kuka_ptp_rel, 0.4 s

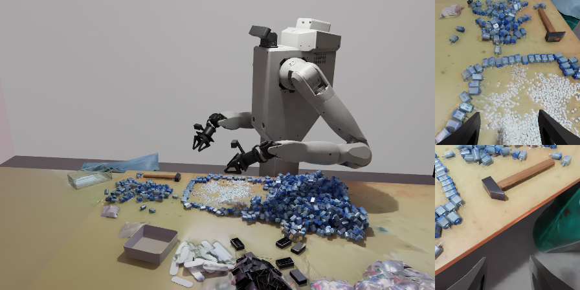R joints 25 -21 3 127 -8 -46 18, 427 -171 113, 69 40 -61, 47 -88 -4, 40. L joints -32 31 15 -129 18 36 34, 414 272 174, 69 -51 -52, -59 -81 3, 55. Camera 1007 1761 871, -32 -88 -34, -94 34 0

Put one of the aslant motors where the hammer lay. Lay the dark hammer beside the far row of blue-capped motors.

R: PTP_REL {A1 -5.09, A2 -7.31, A3 5.28, A4 -0.40, A5 -0.56, A6 -4.78, A7 5.64}
R: GRIP(41.1)
L: PTP_REL {A1 11.88, A2 9.66, A3 -8.66, A4 1.74, A5 2.48, A6 9.50, A7 2.88}
L: GRIP(55.9)
